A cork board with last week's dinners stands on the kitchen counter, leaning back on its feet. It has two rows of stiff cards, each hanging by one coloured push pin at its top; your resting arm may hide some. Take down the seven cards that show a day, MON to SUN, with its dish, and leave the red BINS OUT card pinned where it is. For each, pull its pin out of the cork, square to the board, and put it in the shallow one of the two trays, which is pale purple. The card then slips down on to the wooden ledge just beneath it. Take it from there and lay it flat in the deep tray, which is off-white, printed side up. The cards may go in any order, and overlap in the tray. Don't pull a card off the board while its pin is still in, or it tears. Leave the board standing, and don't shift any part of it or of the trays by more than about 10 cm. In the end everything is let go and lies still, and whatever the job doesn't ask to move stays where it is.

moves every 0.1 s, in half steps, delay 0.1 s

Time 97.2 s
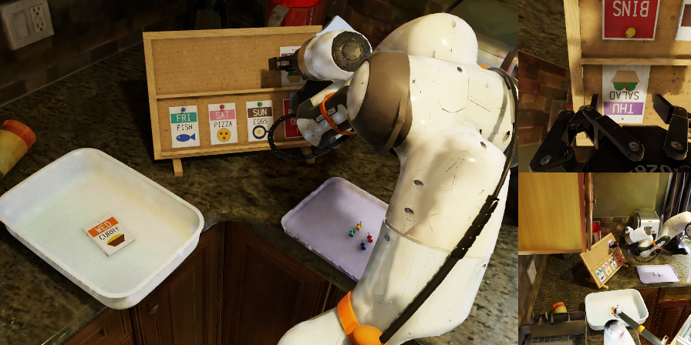C543 R530665519481558579403500477075e558587373

hold
hold
R497496497
R499496496
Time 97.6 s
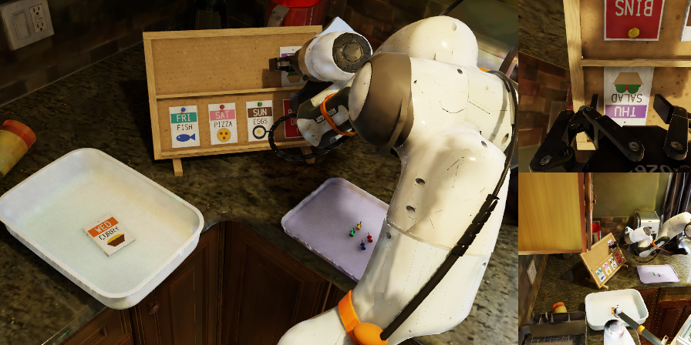C543 R530666520481558579403500477075e558588374

R501498496
R501498496
R501498496
R501498496
R501498496
R501498496
R501498496
R501498496
R501500496
R501500496
R501502496
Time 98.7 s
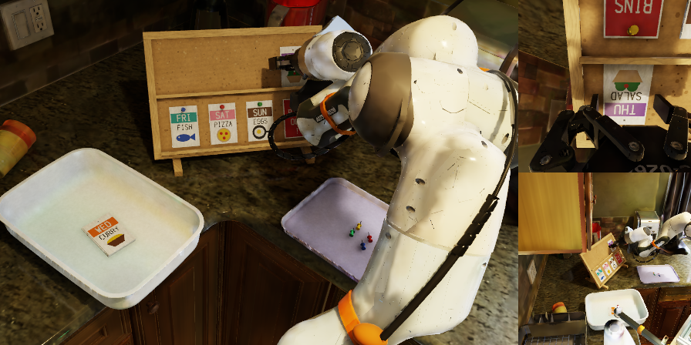C543 R530665520481558579403500477075e558588374

R501502496
R500502494
R500502494500500500495
R501502496500500500495
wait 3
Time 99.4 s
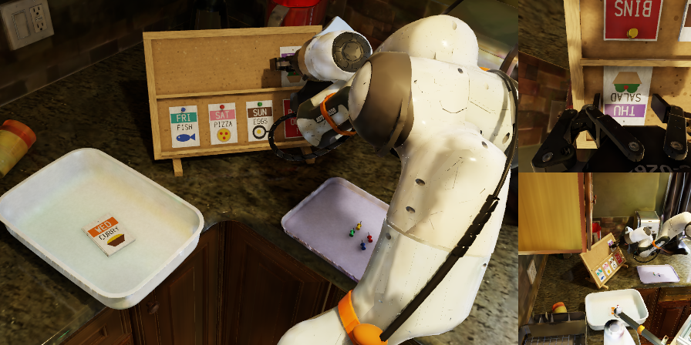C543 R530666520481558579403500477070e558588374

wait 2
R496498501
R496498501
R496498501
R496500501501500501495
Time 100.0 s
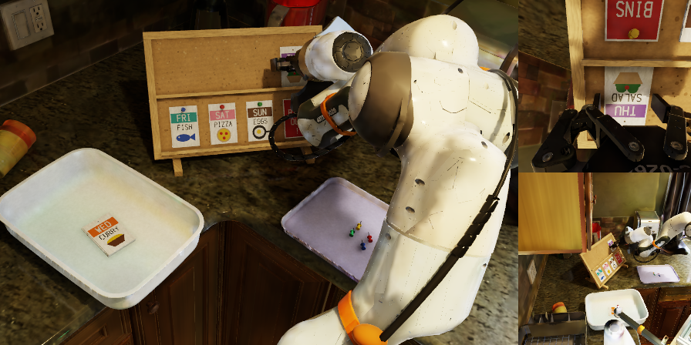C543 R530666520481558579403500477070e558588373

R499500501501500501495
R499500501501502501489
R500500503501502501493
R499500501499502501460
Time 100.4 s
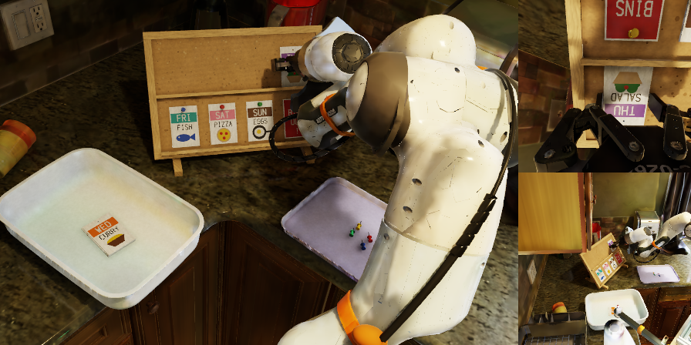C543 R530666520481557580403501476062e557588374

R499500501499502501460
R499500501499502501460
R500500500499502501460
R500488486
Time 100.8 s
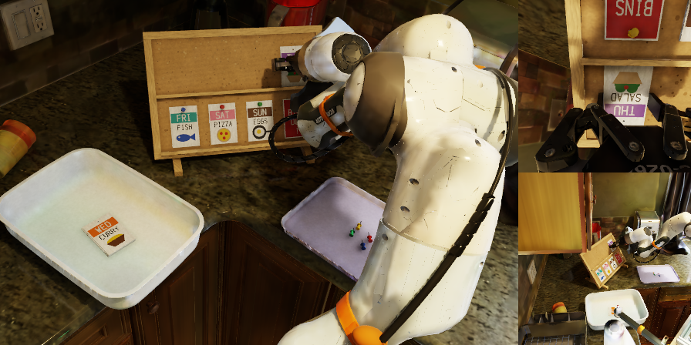C543 R530666520481557580403501477061e557587373

R499476470
R486460435497498500490
R473446402
R449448370489502497490
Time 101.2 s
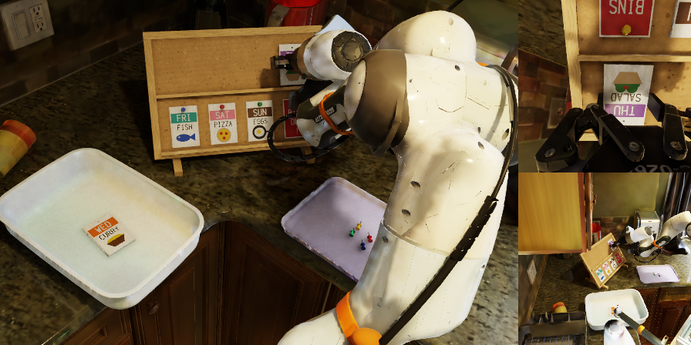C543 R528662517481557580403500477061e556584370

R431454346480508494490
R409470333466516492490
R401482328458524489490
R397494329452520486490
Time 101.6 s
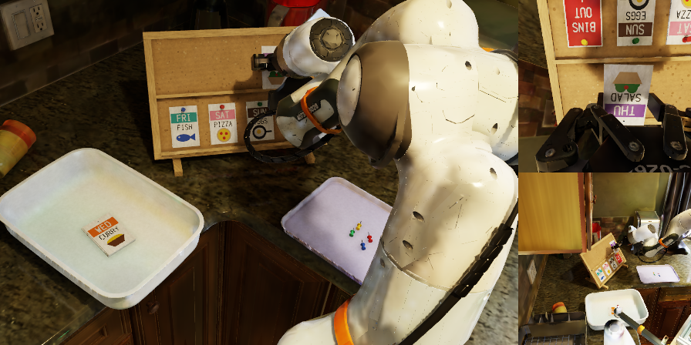C543 R518656502482562576402497479061e551574358

R401504333452516483490
R402512346453504484490
R402518357455496486490
R395524370455482486490
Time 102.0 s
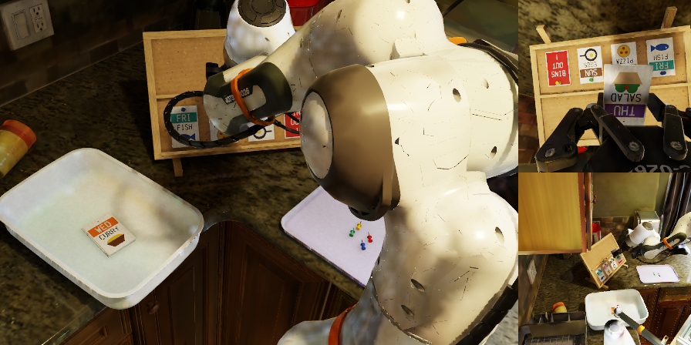C543 R497657474492583556401497490061e539565337

R388528377455474489490
R383534386456462487490
R378536395456454487490
R378540407458446486490
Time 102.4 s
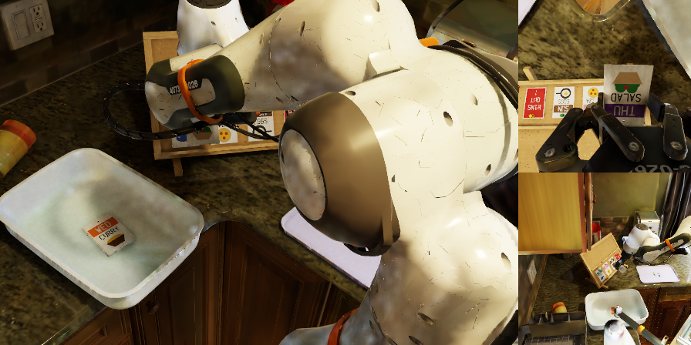C543 R482662455494593536402500482061e534564331

R375546418456442487490
R373558427459440487490
R374568434462438487490
R376584441472444489490
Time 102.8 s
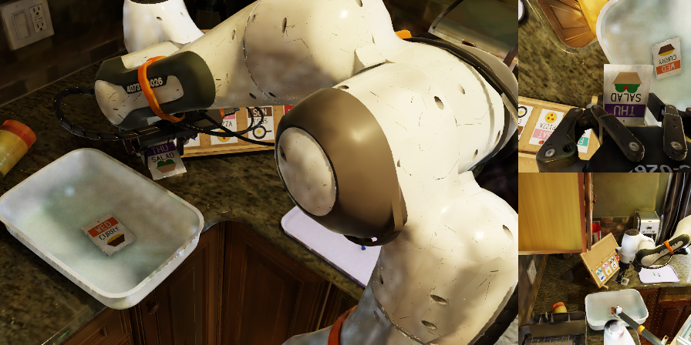C543 R463670434497599511411503454061e533566337

R377598445480450494490
R391612456489462497490
R404618466494470500490
R424612489499480504490
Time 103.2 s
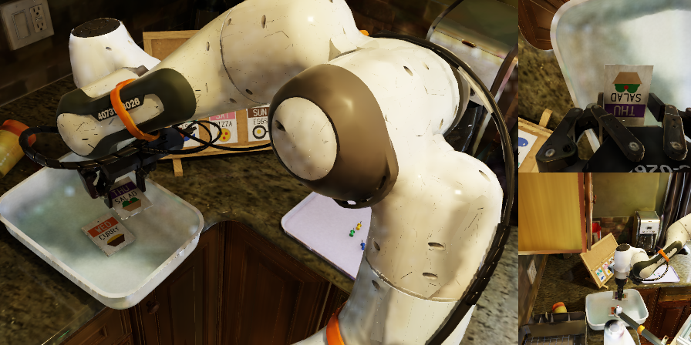C543 R448685421502600500425501434061e530571350

R439606504501488504490
R459588518501494504490
R470572524504496504490
R476542530504498504490
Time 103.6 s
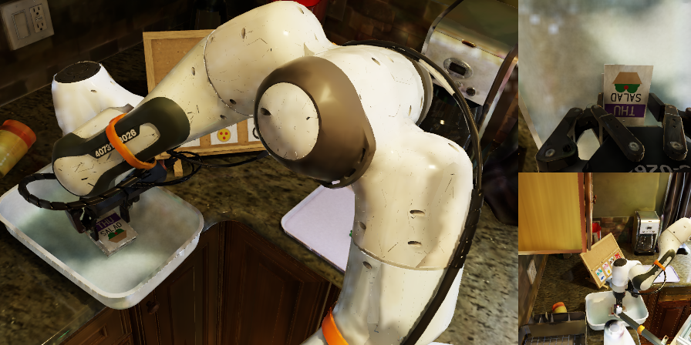C543 R442701416502600498429500429061e527577360

R477518531504498504490
R479504530506500503490
R479496530507500504490
R480496528507498504490
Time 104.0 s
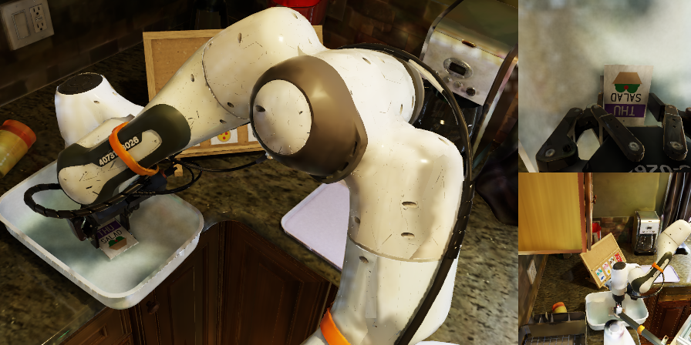C543 R441705416502600497429499429061e526579363

R482498530506498503490
R484500524
R487504516
R493506507
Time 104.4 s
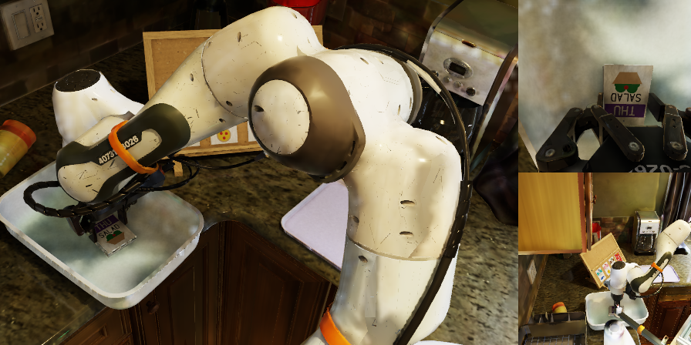C543 R440704419501600500430500429061e526580363

R497504503
hold
hold
R501496499
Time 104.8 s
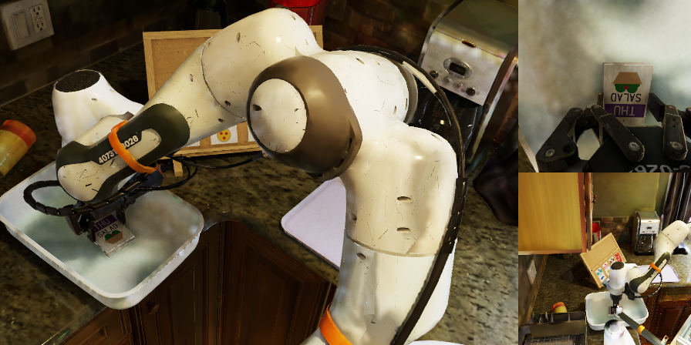C543 R439705420500600499430500429061e526581365

R501496499
R503498497
R503498497
R503498497
R503498497
R504498499
R504498499
R504498499
R504498499
R504498499
R504498499
R504498499
R504498499
R503498497
R503500497
R503500497
R503502497
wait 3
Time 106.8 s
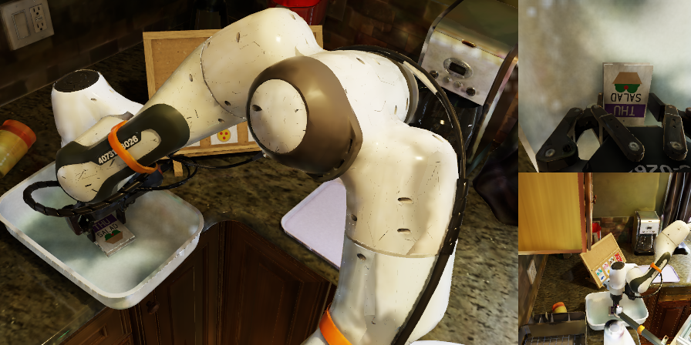C543 R439705420500600500430500429061e526581364

hold
R500498500500502500514
R500496500500502500514
R501466501500502500514
R503438503500502500509
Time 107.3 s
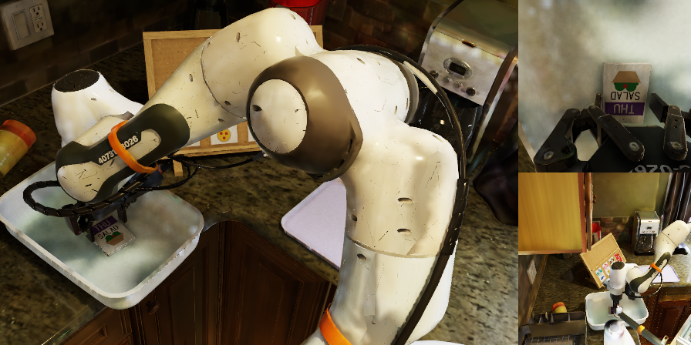C543 R439705420500600500430500429066e526581364

R514394517499504501500
R521360530499504501500
R537350557511496514500
R548354576523486525500
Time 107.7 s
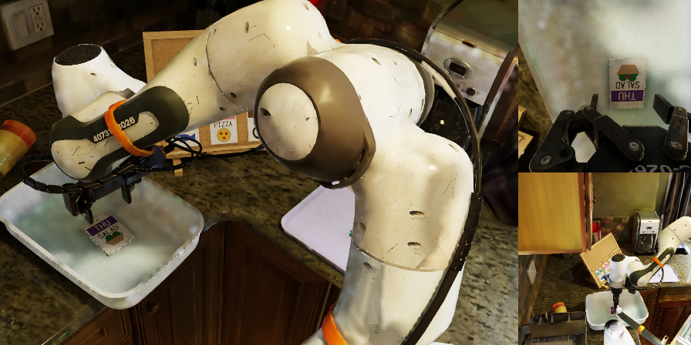C543 R441694422500600501427501431075e527576359

R564382592534482537461
R576412602542484542461
R585444607547496544463
R585464610550506544473
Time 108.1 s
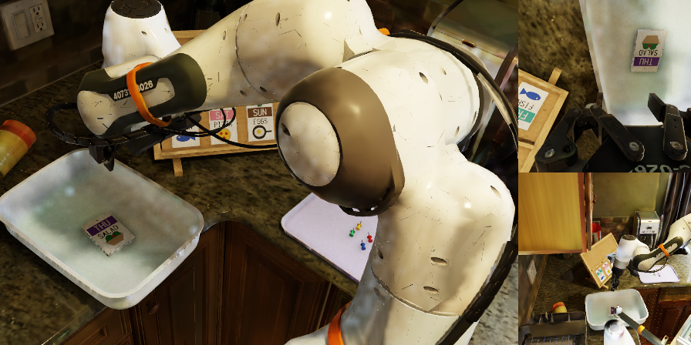C543 R449672439479596517430498428058e533568344

R576482607550520538483
R571492605547530535492
R555502592541536527500
R531508565528528520500
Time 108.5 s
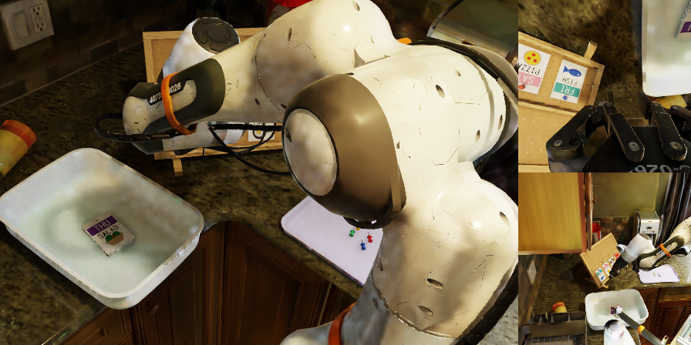C543 R460668455465584541424500435036e535566339

R510514547518522516500
R494518534513516516500
R490516533513514516500
R487522533511516514500
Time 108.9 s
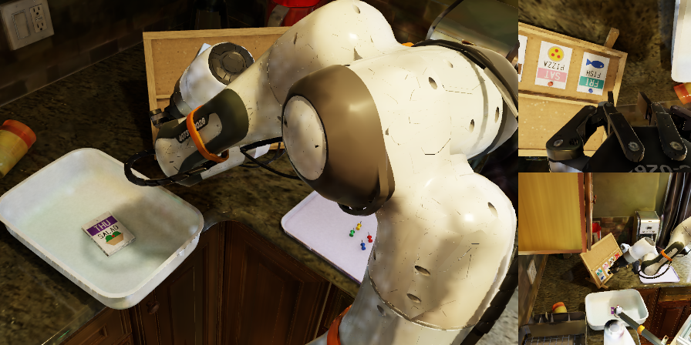C543 R467667464466574558414501448036e535568343

R496522541517522511500
R503530559525534511500e380540527
R511544588530542510500e352562544
R520558613535548504500e329590561
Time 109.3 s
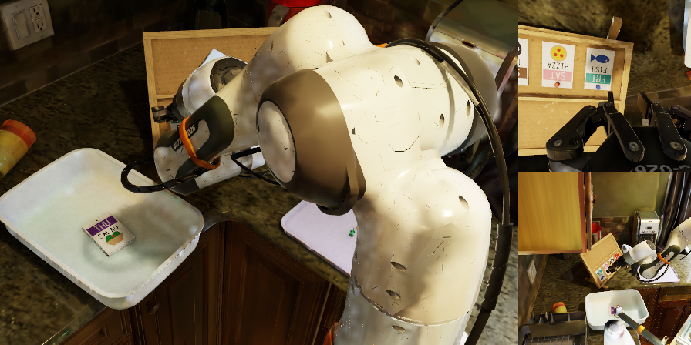C543 R469668469468568566409495460036e528570345

R510570620531534494500
R493574620523518489500
R486566607514506489500
R487554592508504492500
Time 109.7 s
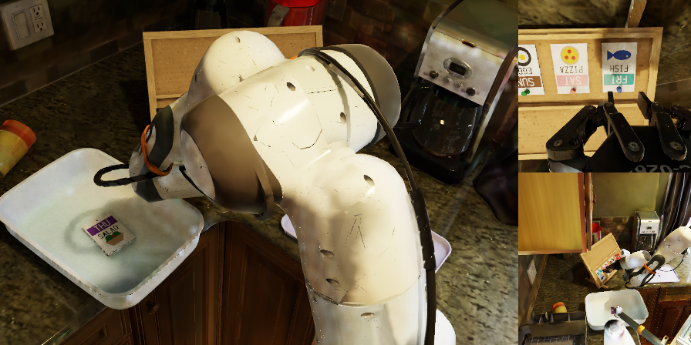C543 R472676480479560578403497477036e512578352

R483536565506500494500
R479526541504498496500
R476522524
R477520517
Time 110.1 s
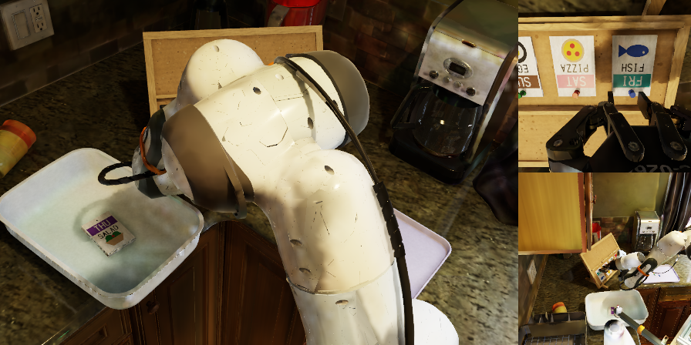C543 R473679488483558580402499479036e507584357

R480522514
R482524513
R483522511
R490516510
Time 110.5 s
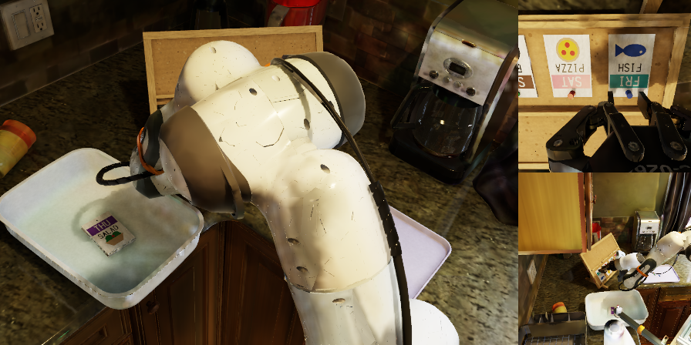C543 R471680489482558580402499479036e506585358

R496508507
R499500504
R501494501
R501494499
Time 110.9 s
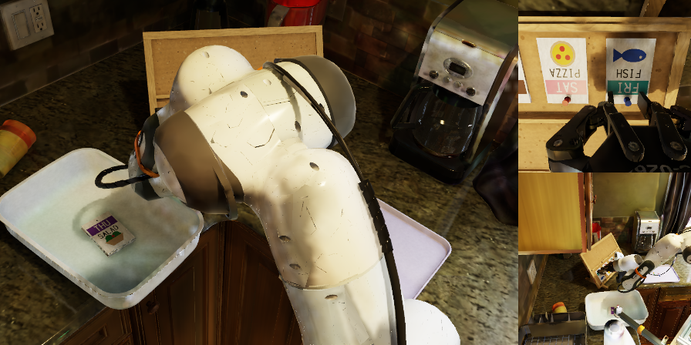C543 R470682491482558580402500478036e505587359

R501494496
R501496496
R503498494
R503498494
R501498493
R501498493
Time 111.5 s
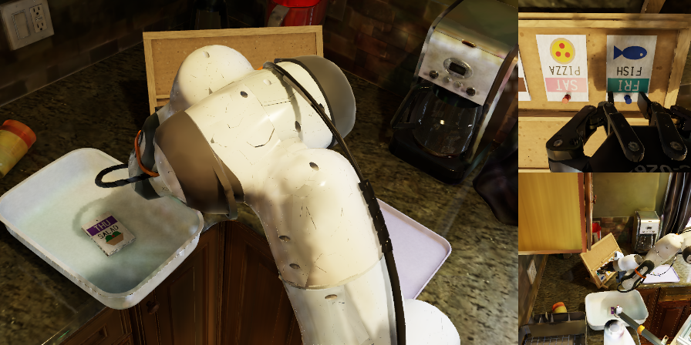C543 R470681491482557580402500478036e505587359

R501498493
R501498493
R501500493
R501500493
R503500494
R501500496
hold
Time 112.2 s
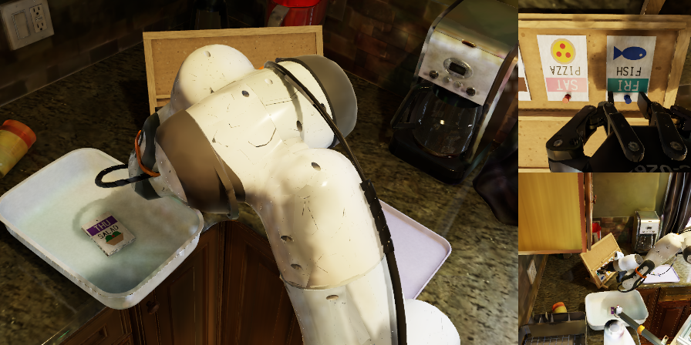C543 R470681490482558580403500478036e505587359

hold
hold
hold
hold
R499500501500500500480
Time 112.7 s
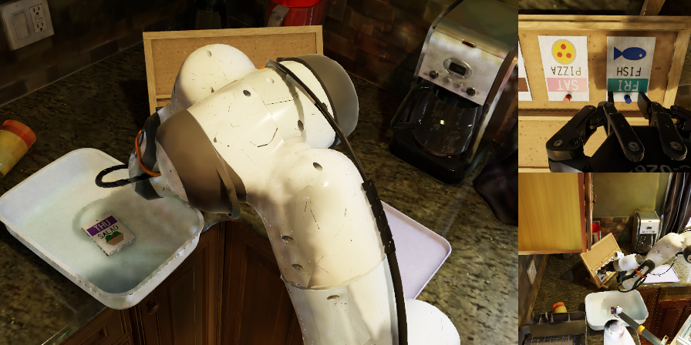C543 R470681490482558580403500478036e505586359

R499502501500500500480
R499502501500500500467
R499502501500500500476
R499500501500500500486
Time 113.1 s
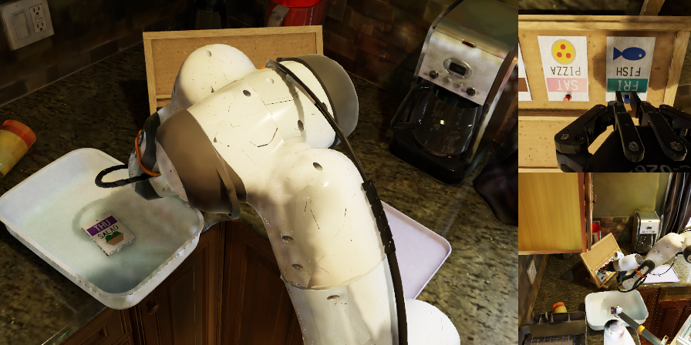C543 R470681490482558580403500478011e505586359

R504500504500500500492
R503498500501504499492
R501496496501506496492
R501496493501506496492
R501496493501504496492
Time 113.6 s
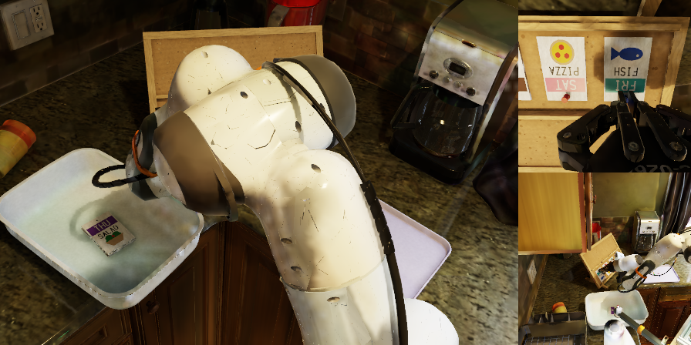C543 R469681489483558580402501478008e504586358

R503498494
R503498494
R501498493
R503496492
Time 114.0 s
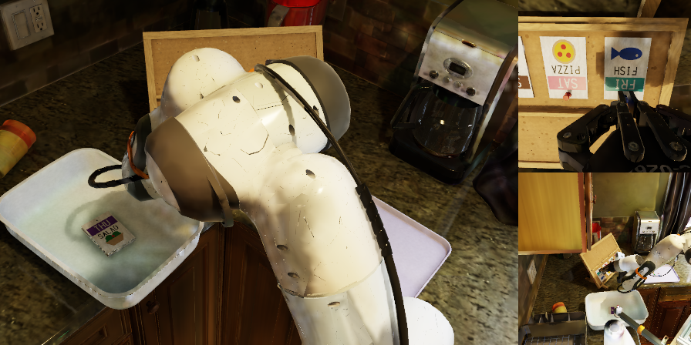C543 R470680488484557580402502479008e503586356

R503496489
R503494486
R503494489
R503494489
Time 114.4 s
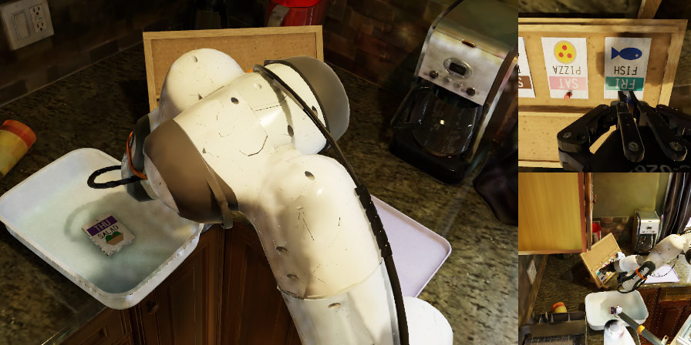C543 R470680488484557580402502479008e503586356

R501492493
R503492494
R501492496
R501494496
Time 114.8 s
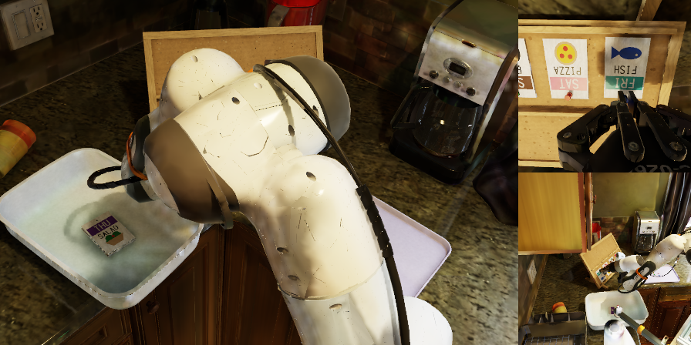C543 R470680487484558580402502479008e503586355

R500496494
R499498496
hold
hold
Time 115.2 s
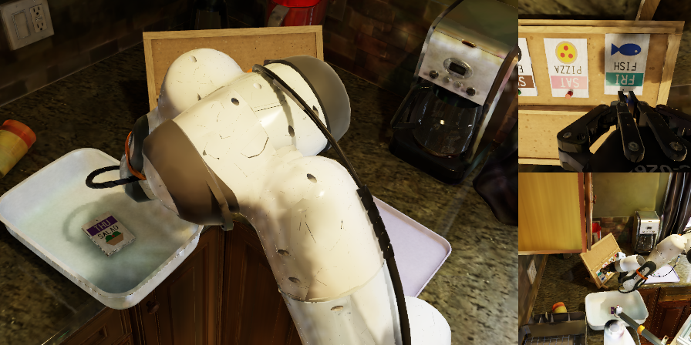C543 R470679486485557580402502480008e503585354

hold
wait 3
R517488475
R532476450
R569474417486492497492
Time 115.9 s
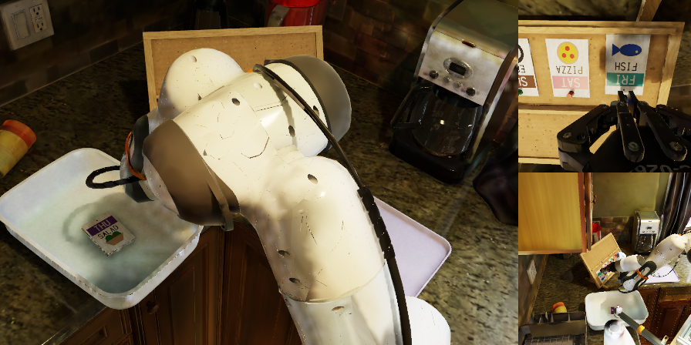C543 R471679486485557581402503480008e504584354

R599476392472480494492
R629484377453474490492
R650486370442470487492
R648488371438478489492
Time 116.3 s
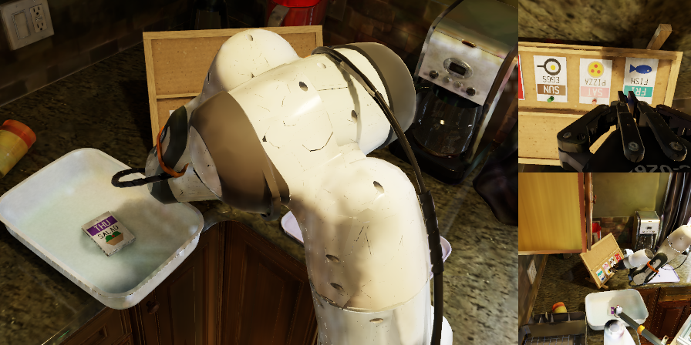C543 R486679474484569571404505474008e518574348

R603486397455486494492
R609494400455496492492
R619512404452514489492
R637522405446528486492
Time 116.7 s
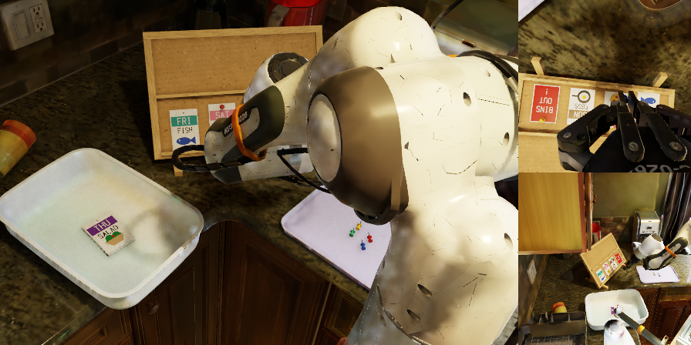C543 R503678460483584551406502465008e540565337

R648524414448540487492
R651526419450548490492
R656534424466550492492
R663542428480548494492
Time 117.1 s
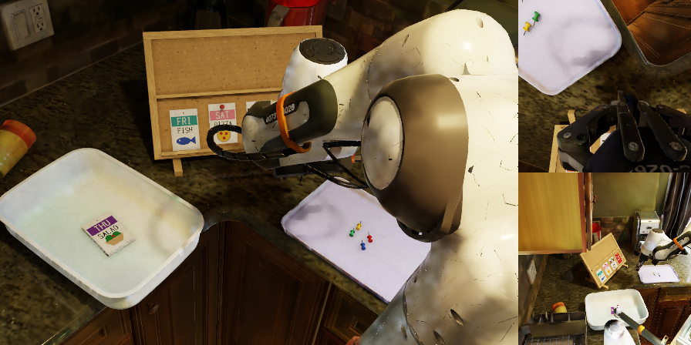C543 R525684443494597523402498481008e551564329

R658554429492546494492
R653560429497542497492e516498470
R623562445503536497492e503500489
R602564460506532497492
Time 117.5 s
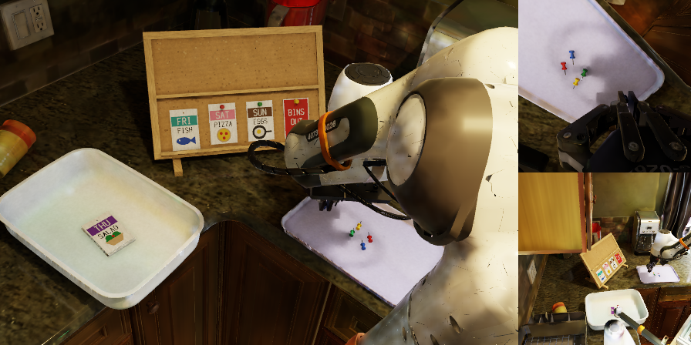C543 R545692432498599515400499499008e555564325

R566560479504522496492
R547556496504516493492
R531540508504512493492
R525524517503510494492
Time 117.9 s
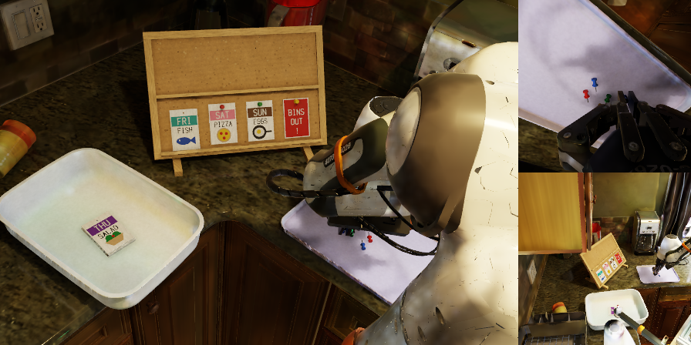C543 R556701425499599516400498509008e555564325

R523512520503510494492
R521504521504510496492
R521502521504508496492
R520502520503508497492
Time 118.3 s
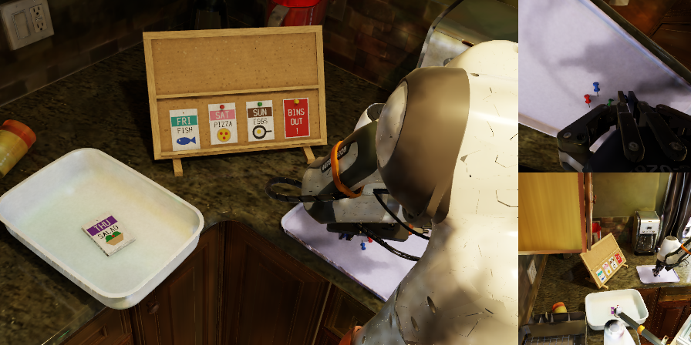C543 R557704424500599516400498510008e554564328

R520502517501508496492
R516500516501506496492
R510500513
R506500508
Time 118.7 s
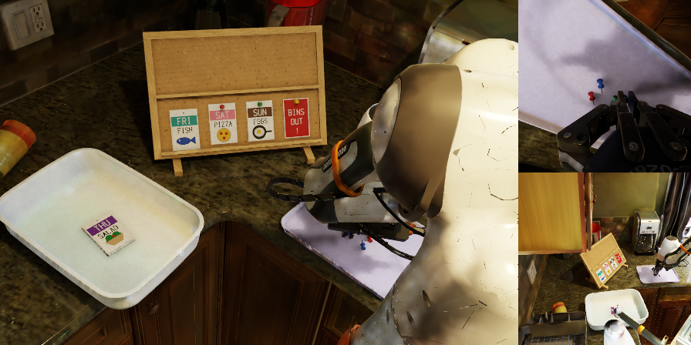C543 R559704426501598517401499514008e553564329

hold
hold
hold
R497498497
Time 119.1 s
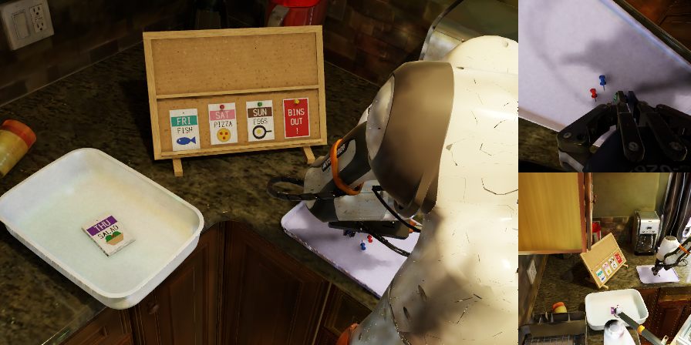C543 R559704427503598518401500514008e553564330

R499498496
R499498496
R499498496
R499500496
